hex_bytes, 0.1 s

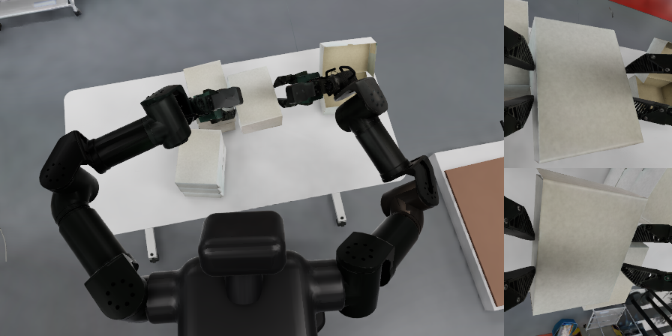R 62 1087 584, -62 73 28, -21 -50 84, 35. L -81 1088 547, 40 80 45, 24 38 -89, 33. Camera 1320, -1 95 30, 100 1 0

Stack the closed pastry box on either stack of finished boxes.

85686B866800800800A5378B7917CA803803812A5E
